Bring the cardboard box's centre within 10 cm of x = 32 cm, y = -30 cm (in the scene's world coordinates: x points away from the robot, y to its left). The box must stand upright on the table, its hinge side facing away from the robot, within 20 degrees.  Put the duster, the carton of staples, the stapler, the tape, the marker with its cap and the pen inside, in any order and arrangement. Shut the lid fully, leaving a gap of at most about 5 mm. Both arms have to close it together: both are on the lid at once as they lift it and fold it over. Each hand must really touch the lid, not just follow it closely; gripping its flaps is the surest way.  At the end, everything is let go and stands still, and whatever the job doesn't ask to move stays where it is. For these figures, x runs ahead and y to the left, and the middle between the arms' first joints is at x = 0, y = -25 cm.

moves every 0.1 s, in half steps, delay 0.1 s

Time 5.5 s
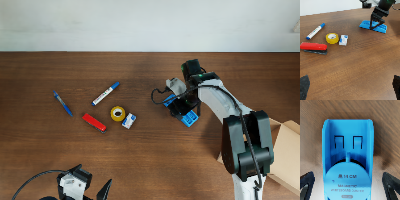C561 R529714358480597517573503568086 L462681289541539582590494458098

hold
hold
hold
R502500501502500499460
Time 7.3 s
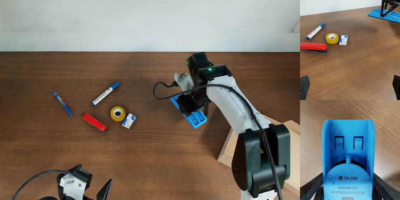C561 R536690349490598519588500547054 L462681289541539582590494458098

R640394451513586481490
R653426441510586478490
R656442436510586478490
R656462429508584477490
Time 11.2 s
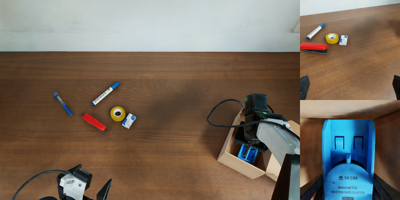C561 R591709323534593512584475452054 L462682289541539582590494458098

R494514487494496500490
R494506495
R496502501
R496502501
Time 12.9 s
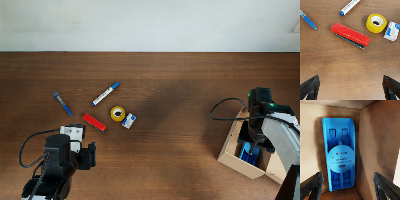C561 R590693319534594505585472456064 L444693320503576565600495501070

R485420492512532505500 L395514641462430499487
R481436485514562510500 L397516640463428495490
R479448486519588513495 L397516642466428492487
R475460487522600516495 L400518644469428488491
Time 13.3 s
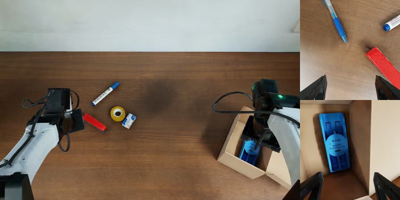C561 R588684314532595497575473440062 L430698342487592537593499536053

R470472484524608518495 L411518628475436487490
R467480481522612518500 L422518614481444487494
R466484479524614518500 L449510572493462492500
R468486478526614517500 L471504542503476497500
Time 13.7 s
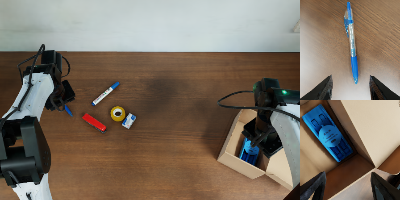C561 R584682309524596489538480410057 L418702361485597518580502560044

R468490476528614517495 L490500514504488499500
R469494466528616517495 L493500511502492499500
R472506465527616515495 L494504506
R474516470525616513500 L494504508
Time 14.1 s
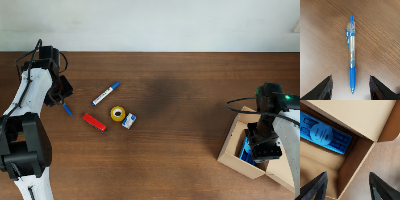C561 R580683304514599491488492401051 L418701362485597518577500564044

R482510481518586511500 L495508504
R488500489511556509500 L494508502
R493492498508532506500 L496504499
R496490499508520506500 L496500499
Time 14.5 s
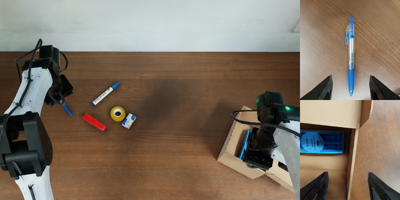C561 R579685302510599492458497409050 L417702362485597518576500565044

R498490499506512506500 L496498499
R497490497506510506500
R497492497504506505500
R498496499
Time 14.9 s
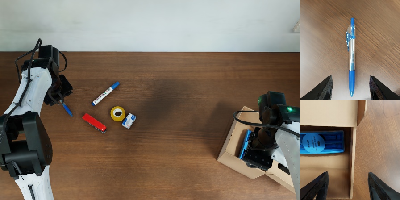C561 R578684302508600495454499411050 L417702362485597518576500565044

hold
hold
hold
hold
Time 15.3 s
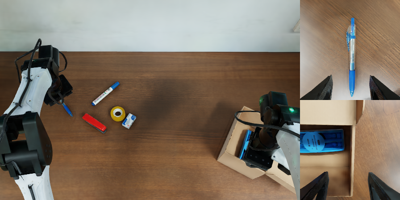C561 R578684302506600495453498412050 L417702362485597517576500565044

R507532496500498500486
R513566494500498500486
R511584488498498499493
R507584488496496499500
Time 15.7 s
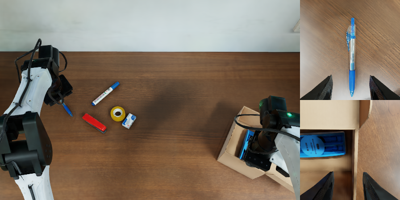C561 R580692302507600497452501413036 L417702362485597517576500565044

R503554489494496500500
R503530489492496500500
R503512495496496499500
R501510498496496499500
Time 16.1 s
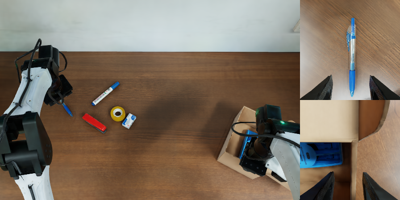C561 R580698301506600496452500412036 L417702362484597517576501565044

R501510498496496499500
R501510498
R501508498
R501506498
hold
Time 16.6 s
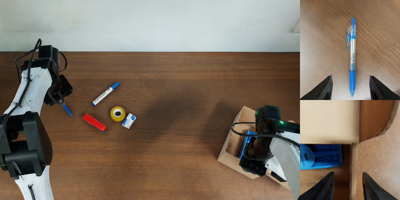C561 R580699301506600495453499412036 L417702362484597517576501565044

hold
hold
hold
hold
R502500499500500500464 L502526501
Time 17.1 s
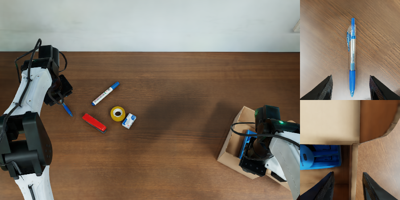C561 R580699301506600495453498412036 L417702362484597517576501565044

R502500499500500500464 L506550505500498500500
R502500501500500500489 L503568503
R501498502500500500496 L502582493493498498500
R498482499500490500496 L501574491493500498500
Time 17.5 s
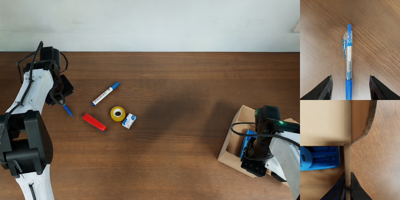C561 R580699301506600494453498412005 L416706365484597520576499565044

R497466497500480500496 L500560492493500498500
R493462498502462499496 L501540489
R490462501504448499496 L501526489
R488466510508438500496 L501518491
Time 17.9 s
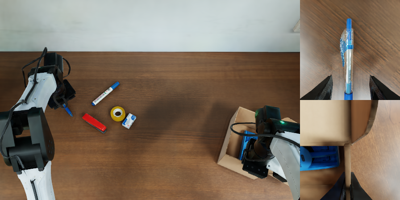C561 R579697298506599492464494407005 L416713365484597518576500565044

R486470515510432499496 L501516491
R484472517510430499496 L501516491
R482476516508430500496 L501516491
R482480518508430500496 L501514491
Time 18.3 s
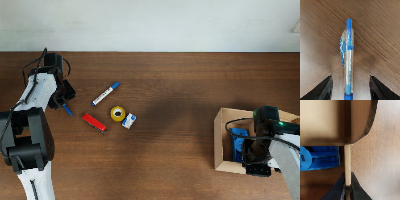C561 R577696299507600495496495400005 L416714365484597518576500566044

R482480522508430500496 L502510493
R479480527508430500496 L503506497
R476480532508430500496 L501504498
R473480542511430501496
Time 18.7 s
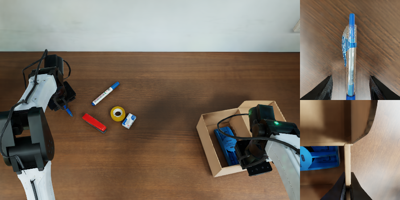C561 R575696300507600496525495403005 L416715364484597517576501566044

R473480548511430501496
R468480554509430501496
R464478559509430503496
R459476565511430503496
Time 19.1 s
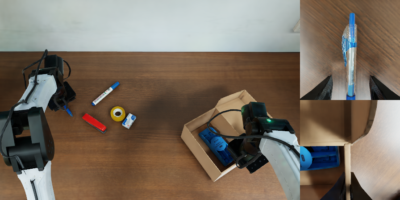C561 R572696304508600498556494417005 L416715364484597517575501566044

R455476566512432505496
R450476568512432505496
R445476567510432505496
R439476569511432507496
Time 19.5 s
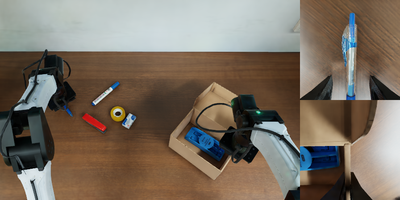C561 R566696311508600501582495444005 L416715364484597517575501566044

R436476570509432508496
R429478570509432510496
R425480569509432510496
R423488563507436510496
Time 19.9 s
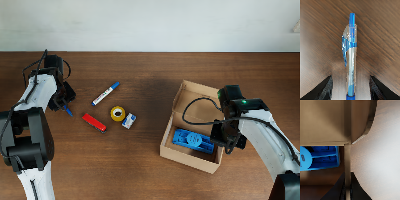C561 R558697320507600503596494474005 L416715364484597517575501566044

R423494561507440510496
R437502548507454510496
R449510532507466510496
R462506518503478510495
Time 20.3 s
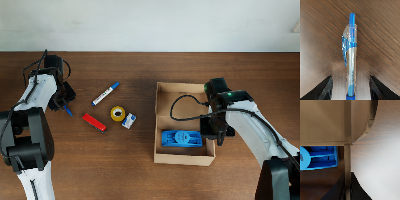C561 R552698327504600507600496497005 L416715364484597517575501566044

R469502507500486508495
R472498504500490508495
R474496504500492506495
R474496504500492506495
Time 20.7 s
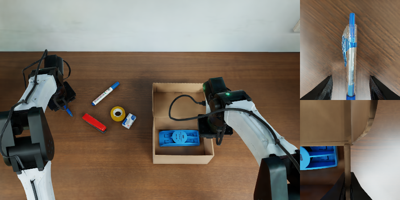C561 R551699327503600508600497499005 L416715364484597517575501566044

R474496504500492506495
R478496505499494504495
R485496505501496504495
R490496503
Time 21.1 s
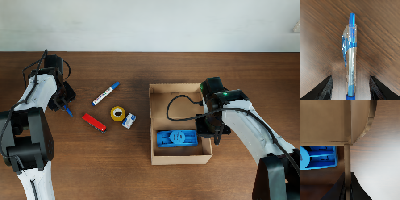C561 R549699328502600508600498502005 L416715364484597517575501566044

R492496502
R492496502
R494496502
R496496501
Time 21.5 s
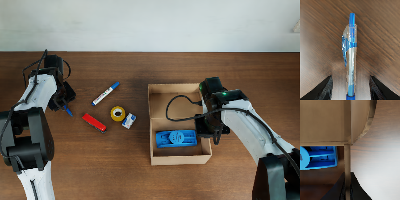C561 R548699328502600507600498503005 L416715364484597517575501566044

R497496503
R497496503
R497496503
hold
R501496502
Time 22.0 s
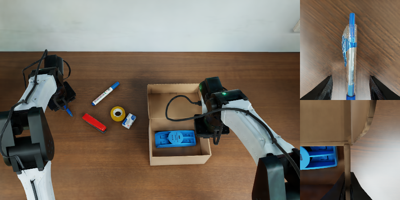C561 R547699327500600507600500503005 L416715364484597517575501566044

R503498503
R505498503
R505498503
R505498503
R505498503
R505498503
R505498503
R505498503502502499530 L502500499500500500460
R503498503502502499530 L502498499500500500460
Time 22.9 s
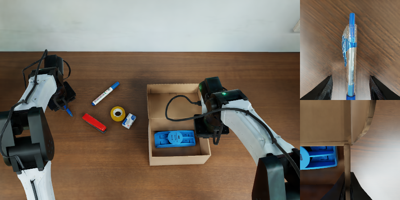C561 R547699327500600507600500503015 L416715364484597518575501566020

R504454501500502500519 L501498498500500500481
R504410499 L506496498499500498492
R508394506 L517450488499506498492
R512400511506500500500 L530404480501514498492
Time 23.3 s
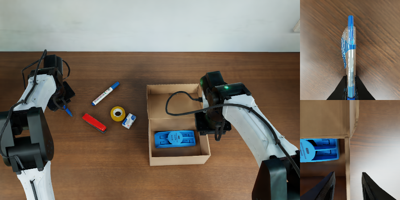C561 R547689328500600506600500503034 L415715364483597517575501566009

R547428525514496510493 L564362470506540494492
R586452541519494521493 L590326474519564492492
R623478552523488535486 L623320471522584489492
R628492561530478543490 L646336464519594488492
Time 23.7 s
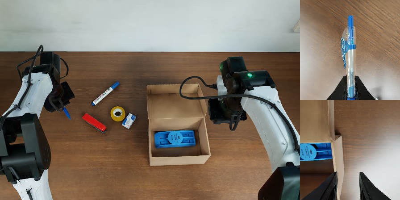C561 R561680335493599515600508499022 L424697356492598519588498548009

R624508563532470551486 L659368451514598485492
R614526565530466556491 L661388445512598484492
R591536558525464553493 L663396440510598484492
R570528552523466549500 L667398436511598482492
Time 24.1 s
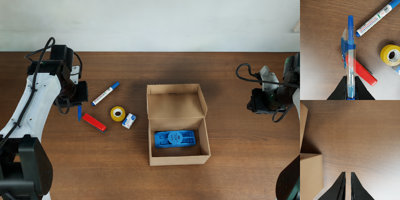C561 R587682346469591528595530507004 L447683347509598518599490503009

R529510533521472533500 L671402435511598480492
R500500521517480522505 L672400439513596479492
R485496507510486514505 L675402442514596477492
R484500503505490511505 L676408440514594477492
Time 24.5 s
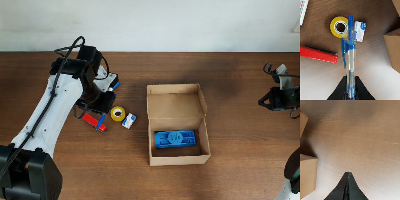C561 R592683350457585532590539517001 L469676337523597507591482462009

R489508497500494508505 L675430436508594477492
R491510497500496508500 L674454432502592479492
R493510496500498506500 L673482430500592479492
R494510495 L671494429504592478492
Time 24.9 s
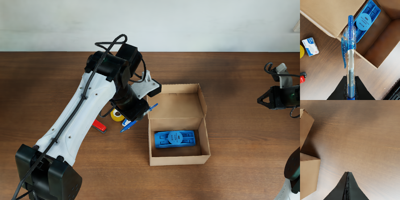C561 R591682351454582533589541521001 L500669325532594491557473422009

R496512493 L655516434505590475492
R498512492 L638534437503586476492
R498510494 L595554454496568487492
R498508494 L565566467491552497492
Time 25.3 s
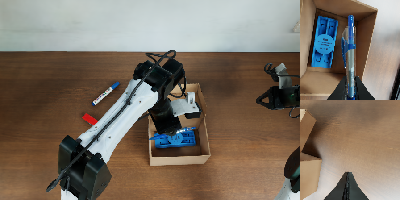C561 R590682351452582532588543522001 L521678316531592474518468407009

R499504496 L538536480494532495492
R499502496 L526504488500520492492
L520474492505512488492
L520468492505508490492
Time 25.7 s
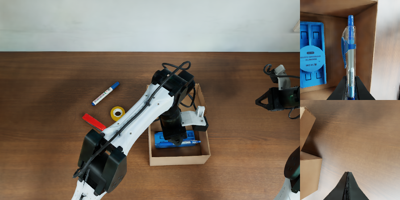C561 R590683350452582532588543521001 L523687315525591467508464407009

L520468490503506491492
L520468490503506491492
L516476491502506493492
L510484493501504496492
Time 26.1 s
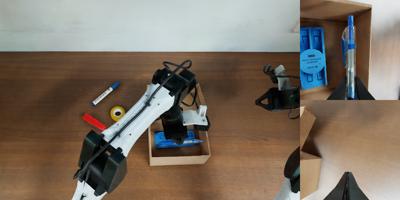C561 R590683350452582531588543521001 L525685315527591467506465407009

L505490496
L501496498
hold
hold
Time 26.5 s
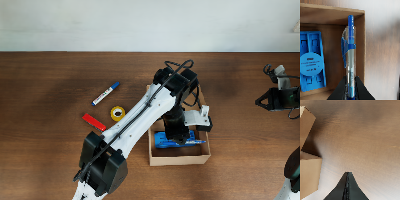C561 R590683350452582531588543521001 L526683314528590467504465407009

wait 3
L493514496
L483528491499500502492
L481560487495498506492
L486574494
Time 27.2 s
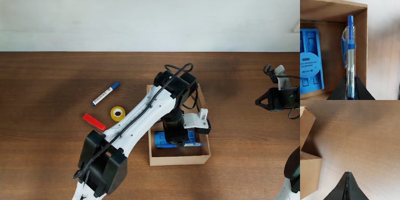C561 R590683350452582531588543521001 L525690313526590465504462407009

L489578497
L486578496
L486562496
L487548498
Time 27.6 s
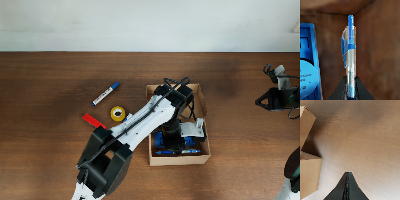C561 R590683350452582531588543521001 L525704312526590465504463407009

L487528500
L487516500
L487510500
L487508500
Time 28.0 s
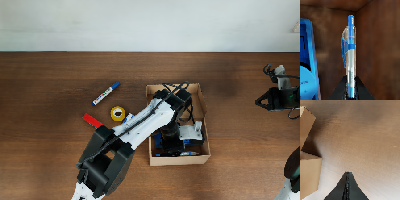C561 R590683350452582531588543521001 L525706312527590465504463407009

L488508502
L487508500
L490504503
L492500502
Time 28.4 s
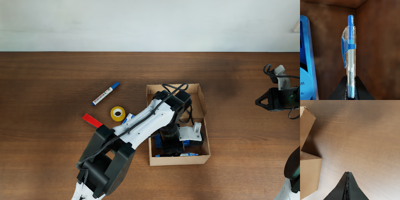C561 R590683350452582531588543521001 L524708311526590464504462408009

L495496504
L497496503
L499494504
L499494504
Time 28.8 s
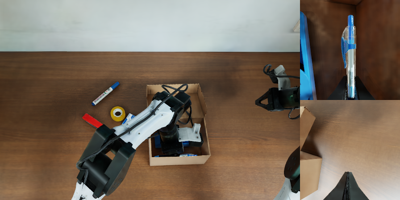C561 R590683350452582531588543521001 L523709311525590464505462408009

L499492504
L501494502
L501496502
hold
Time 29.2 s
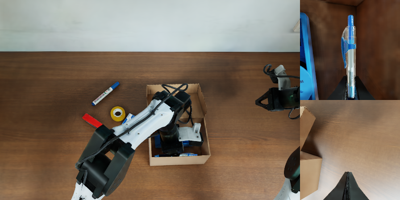C561 R590683350452582532588543521001 L524708311525590465504463407009

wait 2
L500500500498500501516
L500500500498500501516
L501500502500500500512
L501500504
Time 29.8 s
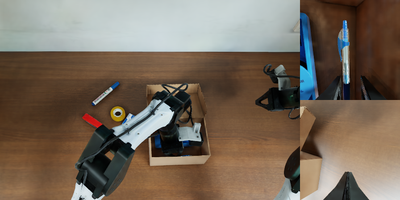C561 R590683350452582532588543521001 L524708311526590465504463407024

hold
hold
L501452504
L501404504
L503364510505500494500
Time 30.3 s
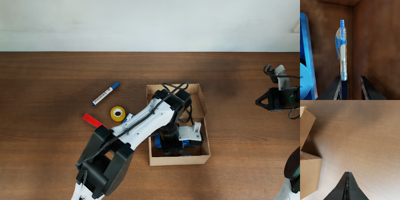C561 R590683350452582532588543521001 L523702311524590463505461408024

L504346513512498490500
L483352532521488485500
L461366550528480481500
L421402576526470488506
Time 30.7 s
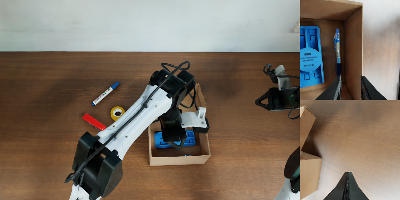C561 R590683350452582532588543521001 L522681314529591470506467406024

L395430593522464495506
L380470606518462505507
L375494610513462509500
L374514608512464511505
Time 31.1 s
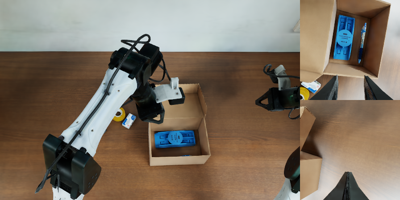C561 R590683350452582532588543521001 L502668333537592491527480406033

L376530609512464511500
L377560605505466515506
L382578607501466516500
L384596607501464516505
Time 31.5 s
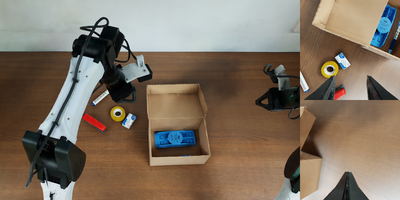C561 R590683350452582532588543521001 L480670350533594506547489413040

L386606606504464513500
L389616597504462513505
L392630583502462514500
L414644555490466514505
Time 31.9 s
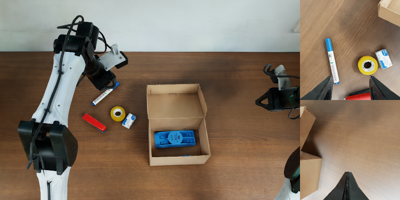C561 R590683350452582532588543521001 L462681370526593525565502424045

L433650533481470514500
L464616513482480510500
L484578501485488507500
L492548494489494504500
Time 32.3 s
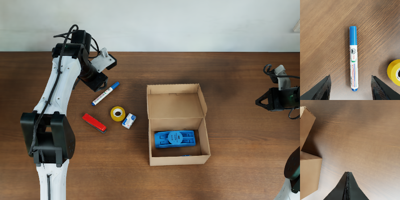C561 R590683350452582532588543521001 L454694375519595523573502432048

L496542493490496503500
L496542495490498503500
L496542493490498503500
L496540495492500502500
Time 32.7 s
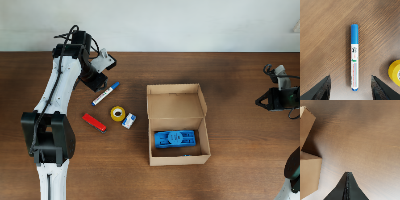C561 R590683350452582532588543521001 L454697375518596522574502433048

L498528494
L499514496
L501508496
L501504498
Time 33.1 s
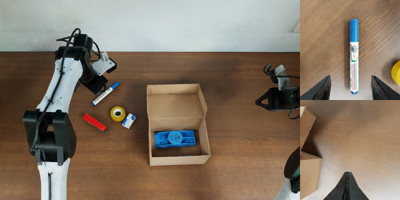C561 R590683350452582532588543521001 L454700374517596520574501433048

hold
hold
hold
L508522500496498499500
L515546500492496500500
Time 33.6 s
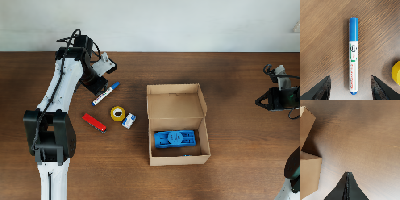C561 R590683350452582532588543521001 L454701374517597520574500433048

L518562505494496500500
L517564507
L516548505
L520536502
